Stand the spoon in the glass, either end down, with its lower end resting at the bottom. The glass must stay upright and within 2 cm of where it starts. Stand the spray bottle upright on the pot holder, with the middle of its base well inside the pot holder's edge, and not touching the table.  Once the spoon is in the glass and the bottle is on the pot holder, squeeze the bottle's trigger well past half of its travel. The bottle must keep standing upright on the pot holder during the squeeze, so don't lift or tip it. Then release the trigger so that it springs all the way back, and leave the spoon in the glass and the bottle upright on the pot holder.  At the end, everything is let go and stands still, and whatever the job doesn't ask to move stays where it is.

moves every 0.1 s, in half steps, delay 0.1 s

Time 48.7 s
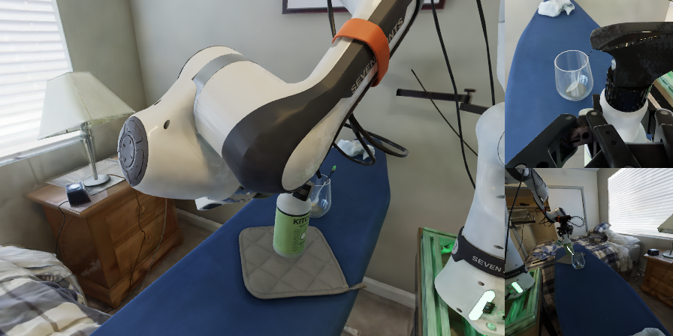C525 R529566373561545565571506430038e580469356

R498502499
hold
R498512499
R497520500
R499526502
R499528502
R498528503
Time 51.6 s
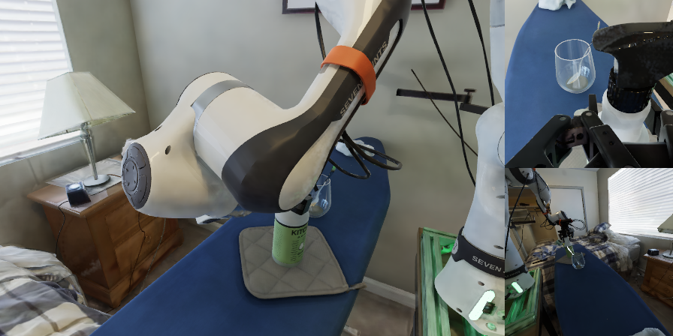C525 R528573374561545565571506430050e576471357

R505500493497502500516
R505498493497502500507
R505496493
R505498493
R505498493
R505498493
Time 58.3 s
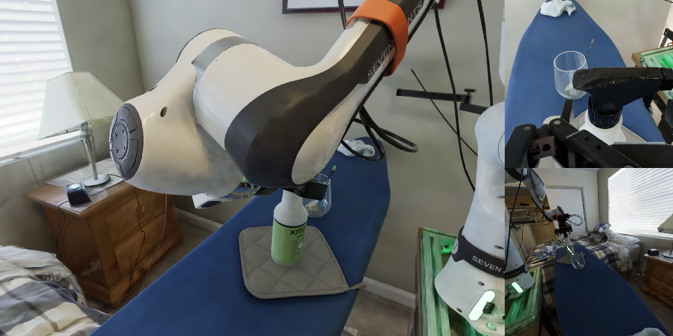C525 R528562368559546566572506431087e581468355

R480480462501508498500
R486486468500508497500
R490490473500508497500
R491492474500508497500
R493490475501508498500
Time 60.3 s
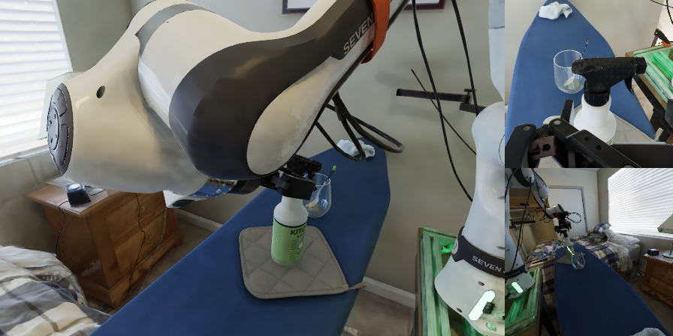C525 R522557360561545565571506429087e575472353

hold
hold
hold
hold
hold
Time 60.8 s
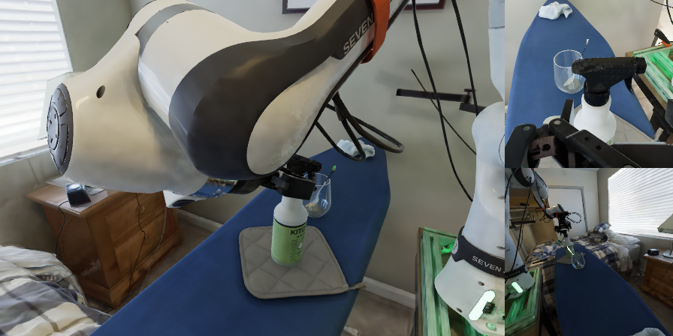C525 R522557360561545565571506429087e575472353

hold
hold
hold
hold
hold
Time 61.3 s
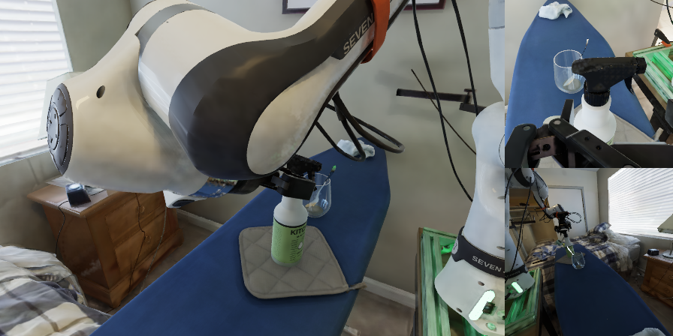C525 R522557360561545565571506429087e575472353

done
